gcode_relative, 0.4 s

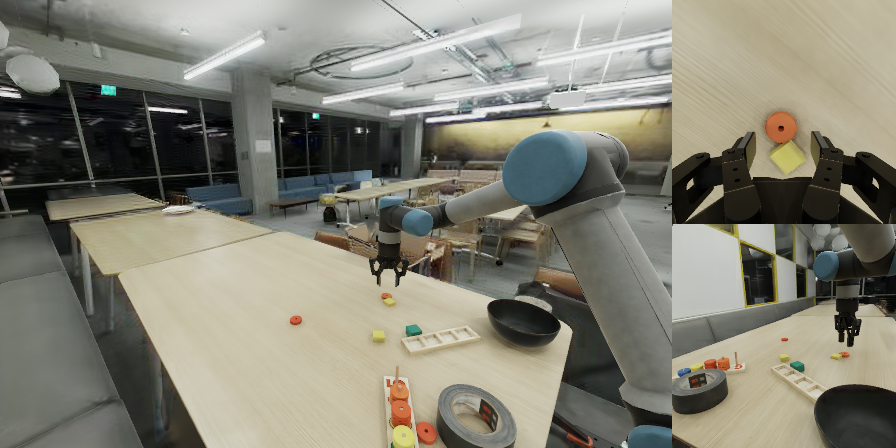R 619 -325 63, 0 -1 -100, -95 -32 0, 50. Camera 401 542 511, 42 -87 -26, -90 -43 -1

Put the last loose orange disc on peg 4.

G91 G1 X0.3 Y0.5 Z-22.0 A0.0 B0.0 C0.0 S49.7
